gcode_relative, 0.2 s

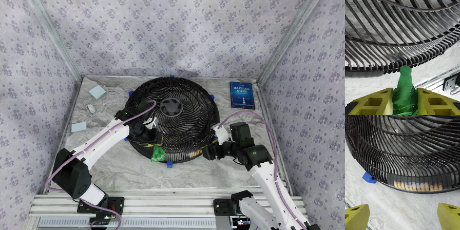R 220 -168 187, 37 54 -75, 57 -77 -28, 68. L 243 64 147, -6 -48 -88, -3 -88 48, 20. Camera -92 4 968, 51 -1 -86, 2 -100 2

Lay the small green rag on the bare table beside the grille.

T1 G91 G1 X-8.6 Y39.1 Z23.7 A4.3 B5.4 C-9.1 S71.9
T2 G91 G1 X10.2 Y-18.2 Z5.6 A-6.0 B8.4 C4.1 S0.0
